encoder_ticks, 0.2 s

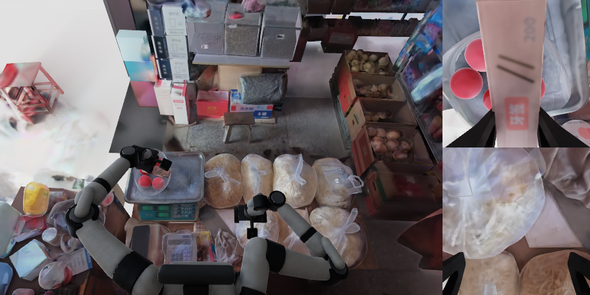R joints -3 74 -6 -142 -25 -51 -92, 307 -188 175, 2 -2 -100, -1 100 -2, 89. L joints -82 50 -79 -80 3 3 -69, 505 255 272, 7 -1 -100, -95 30 -7, 33. Camera -122 -46 1345, 57 -1 -82, 1 -100 2
2008,2892,1984,428,1768,1464,999,89,1112,2621,1153,1138,2081,2077,1259,33

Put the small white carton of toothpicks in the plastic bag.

2008,2892,1984,428,1768,1464,999,89,1149,2582,1198,1224,2050,2007,1244,29
